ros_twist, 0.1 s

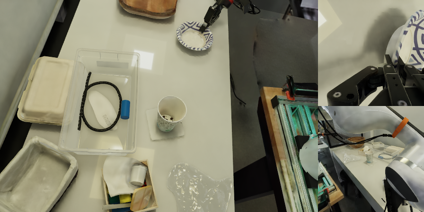R 344 -537 37, 44 55 -71, 45 55 70, 11. Camera 631 216 751, -13 -46 -88, -99 -1 15

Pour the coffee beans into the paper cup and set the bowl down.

twist: {linear: {x: -0.002, y: 0.000, z: -0.022}, angular: {x: -0.03, y: 0.02, z: -0.02}}
gripper: {position: 0.010}
